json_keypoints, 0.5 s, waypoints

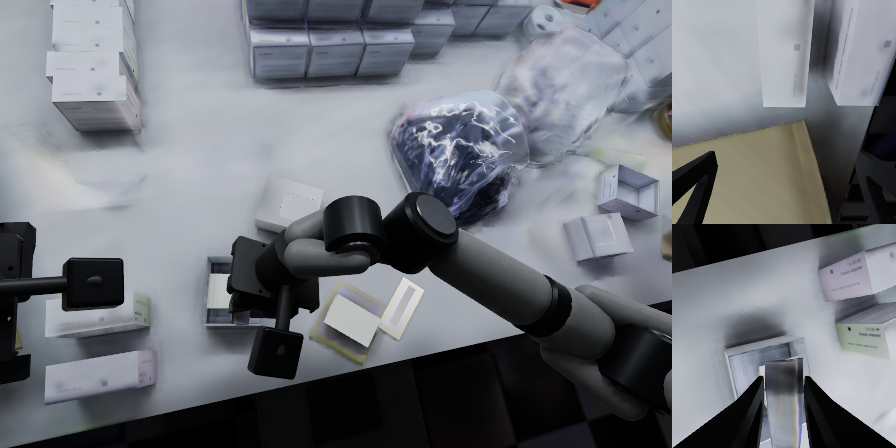R 343 221 124, -25 46 -85, 32 87 38, 25. L 371 439 174, 0 14 -99, -100 1 0, 89. Camera 295 210 608, 27 -24 -93, -18 -96 19
{"right": {"points": [372.8, 165.7, 226.2, 335.5, 201.7, 115.7, 350.1, 241.1, 132.8]}, "left": {"points": [371.4, 422.5, 293.3, 316.7, 439.3, 174.6, 425.3, 438.5, 174.2]}}

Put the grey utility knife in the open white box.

{"right": {"points": [385.5, 158.8, 215.1, 340.5, 207.6, 114.6, 347.6, 224.8, 121.8]}, "left": {"points": [371.3, 422.4, 293.2, 316.2, 439.3, 174.6, 425.8, 438.5, 174.2]}}
